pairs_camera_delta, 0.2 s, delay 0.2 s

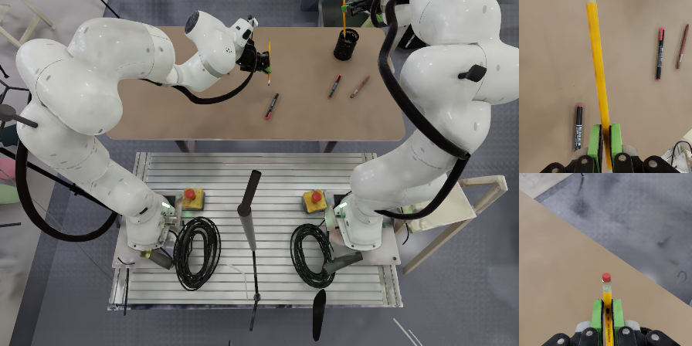R 325 -616 1017, -54 -31 78, 74 -62 27, 6. L 29 -385 1018, 64 10 77, 77 -6 -63, 6. Camera 960, 0 -36 -93

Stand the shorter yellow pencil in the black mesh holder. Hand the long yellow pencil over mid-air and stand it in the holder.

R: position x=+9 y=-19 z=+0 rotation rx=+4.3 ry=-3.5 rz=-0.2 grip=-6 | L: position x=+22 y=-8 z=-13 rotation rx=+0.4 ry=+1.8 rz=-0.6 grip=-6
